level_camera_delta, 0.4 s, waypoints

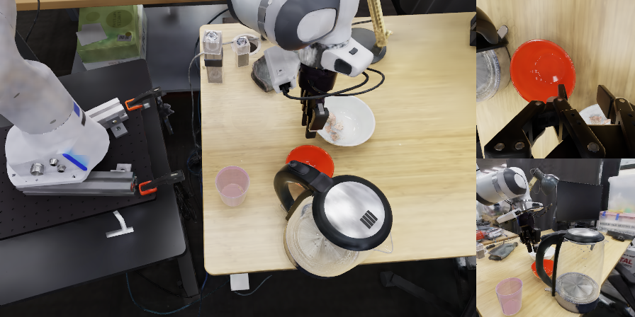R 159 606 383, 2 95 -31, -6 31 95, 42. Camera 709, 0 89 45, 100 0 0

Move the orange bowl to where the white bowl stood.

R497559477500500500499
